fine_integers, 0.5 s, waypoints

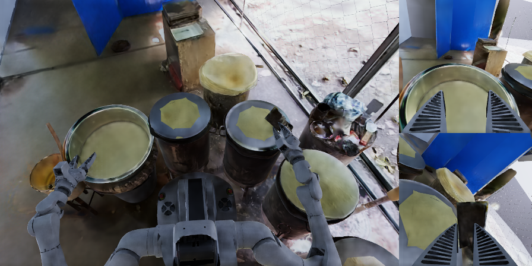R 547 -468 517, 97 7 -23, 22 -63 74, 29. L 456 550 494, 92 -4 -39, 1 -99 13, 84. Camera -132 -21 1504, 56 -2 -83, -6 -100 -2
54711,-46756,51714,19103,9687,15616,2857,45610,55039,49435,25338,1187,16699,8446

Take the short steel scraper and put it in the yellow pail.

50615,-32465,50714,17041,14007,17252,382,42720,41195,51435,20928,-2510,15349,7169
